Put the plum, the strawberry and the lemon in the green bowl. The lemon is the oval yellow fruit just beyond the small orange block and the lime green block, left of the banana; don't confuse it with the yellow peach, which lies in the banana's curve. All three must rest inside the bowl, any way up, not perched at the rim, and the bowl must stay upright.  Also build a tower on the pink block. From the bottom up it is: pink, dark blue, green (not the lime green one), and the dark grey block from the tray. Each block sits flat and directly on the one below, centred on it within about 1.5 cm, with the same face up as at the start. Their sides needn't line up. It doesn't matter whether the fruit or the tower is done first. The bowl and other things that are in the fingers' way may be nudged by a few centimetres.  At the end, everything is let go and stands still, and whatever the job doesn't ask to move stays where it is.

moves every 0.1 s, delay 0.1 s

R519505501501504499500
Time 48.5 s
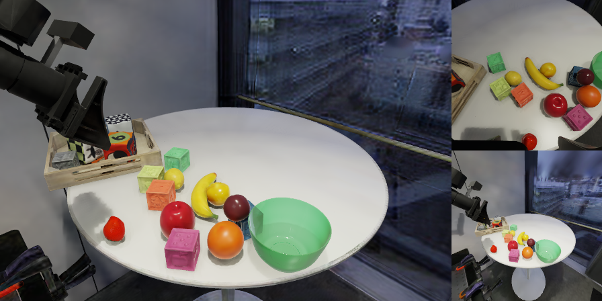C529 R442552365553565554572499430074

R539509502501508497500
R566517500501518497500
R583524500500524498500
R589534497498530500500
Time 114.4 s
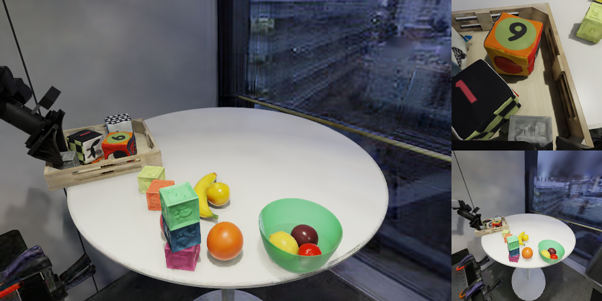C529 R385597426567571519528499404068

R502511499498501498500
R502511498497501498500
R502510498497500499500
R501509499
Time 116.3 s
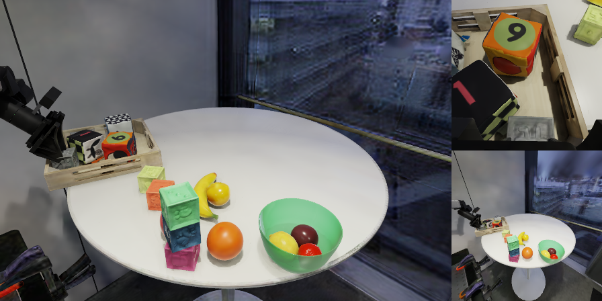C529 R386595426569571518527498404042

R532438474511497501490
R546435466510496501490
R558439461509496501490
R560448459506494500490
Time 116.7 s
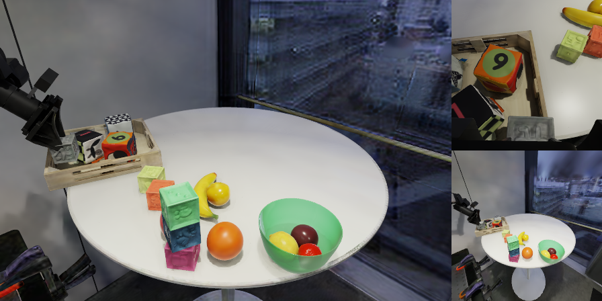C529 R396581416569570521528502404041

R555457457503492500490
R551462458501490500490
R550462458501489501490
R551461457501488500490
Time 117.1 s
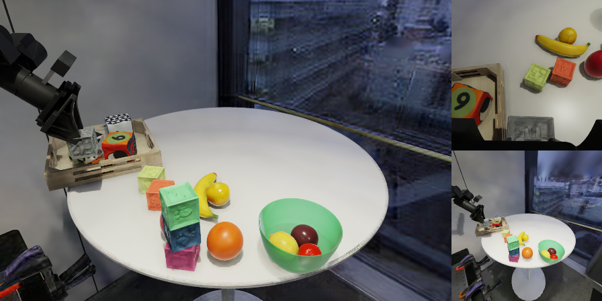C529 R417569400569570521528501404041

R551458457502487500490
R550457458502486499490
R549456459502486499490
R547456459502485499490
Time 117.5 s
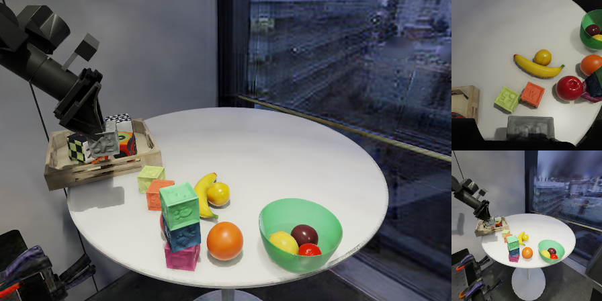C529 R437559384567571522531500405041

R548462460501485501490
R546469458498485502490
R546471457498486503490
R546475458497486503490
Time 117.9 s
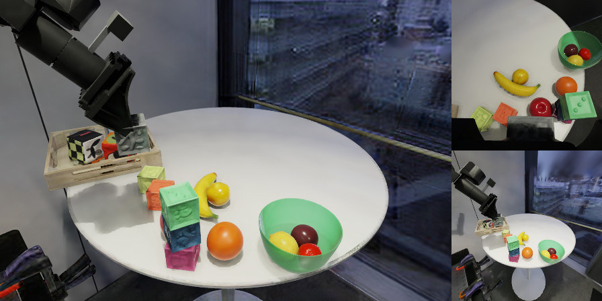C529 R458548368566571525534501406041

R548476463499488500490
R547473466500489497490
R534477480503491492490
R523481492505492487490
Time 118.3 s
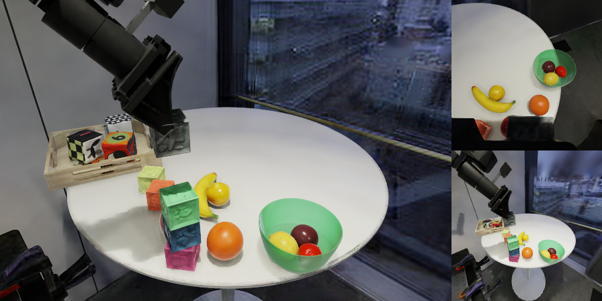C529 R478540352567570525536499407041

R508507501504493490490
R502521508504493492490
R500522506504494493490
R501518506504496493490
